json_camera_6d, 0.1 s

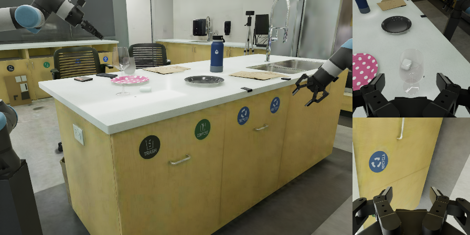R 566 -86 1211, -50 68 53, 64 71 -31, 64. L -335 -359 1194, 73 53 43, 30 31 -90, 85. Camera 325, -1 -94 -33
{"right": {"position": [0.566, -0.086, 1.211], "rotation": [0.588, -0.182, 0.788, 0.636, 0.706, -0.312], "gripper": 0.064}, "left": {"position": [-0.335, -0.359, 1.194], "rotation": [0.606, -0.793, -0.068, 0.305, 0.310, -0.901], "gripper": 0.085}}

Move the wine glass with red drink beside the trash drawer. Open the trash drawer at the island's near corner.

{"right": {"position": [0.468, -0.023, 1.186], "rotation": [0.560, -0.169, 0.811, 0.563, 0.796, -0.223], "gripper": 0.058}, "left": {"position": [-0.327, -0.355, 1.193], "rotation": [0.604, -0.793, -0.080, 0.297, 0.317, -0.901], "gripper": 0.085}}
